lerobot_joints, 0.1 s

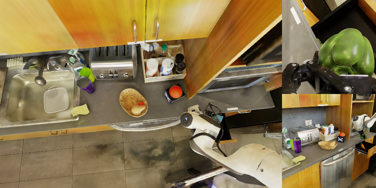R joints -10 1 26 -139 -38 112 0, 409 -19 82, -15 -62 -77, -67 64 -39, 82. Camera 435 425 1095, 28 -9 -96, -33 -95 -1
{"j1.pos": -10.5, "j2.pos": 1.0, "j3.pos": 26.2, "j4.pos": -138.7, "j5.pos": -37.9, "j6.pos": 112.2, "j7.pos": 0.0, "grip.pos": 94}

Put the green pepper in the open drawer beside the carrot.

{"j1.pos": -11.5, "j2.pos": 0.3, "j3.pos": 24.8, "j4.pos": -142.4, "j5.pos": -41.8, "j6.pos": 113.7, "j7.pos": -3.0, "grip.pos": 48}
